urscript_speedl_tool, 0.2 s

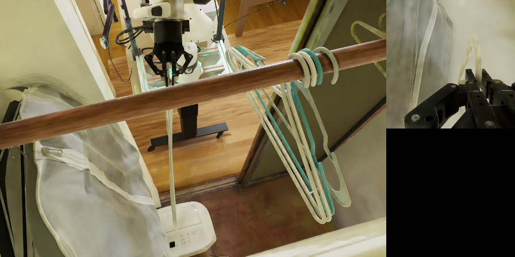R -63 680 448, 2 64 -77, 100 1 3, 9. Camera 1394, 0 91 42, 100 0 0

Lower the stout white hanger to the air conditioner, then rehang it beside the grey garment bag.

speedl(in_tool([-0.171, -0.054, -0.161, -0.05, -0.12, -0.04]), a=5)
rq_move(255)
